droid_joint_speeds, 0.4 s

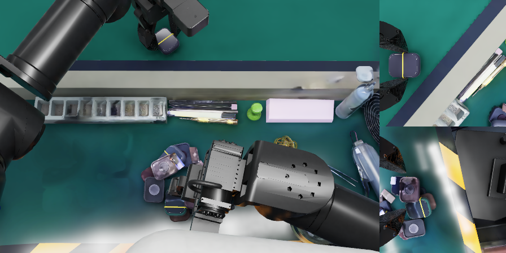R joints -50 -20 84 -109 41 -12 89, 247 67 64, -2 10 -100, -12 99 10, 63. L joints -48 27 -33 -60 -45 -17 -93, 539 248 74, -4 -8 -100, -86 50 0, 44. Camera 141 47 864, 28 10 -95, 34 -94 0

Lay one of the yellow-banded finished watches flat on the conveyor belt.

[-0.02, 0.01, 0.02, -0.01, -0.01, 0.02, -0.01, 0.30, -0.01, 0.02, -0.04, 0.00, 0.02, 0.02, 0.01, 0.67]
